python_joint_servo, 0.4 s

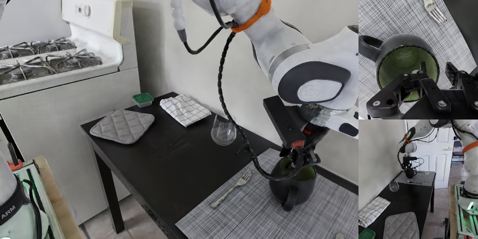R joints -33 36 5 -96 12 133 -1, 614 -290 100, 9 18 -98, 58 79 19, 34. Camera 109 -438 507, 54 65 -54, 77 -64 0
arm.servo_j([-0.574, 0.636, 0.090, -1.683, 0.201, 2.313, -0.020])
arm.gripper.move(0.034)

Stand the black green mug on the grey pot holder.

arm.servo_j([-0.568, 0.631, 0.088, -1.704, 0.199, 2.354, -0.019])
arm.gripper.move(0.000)
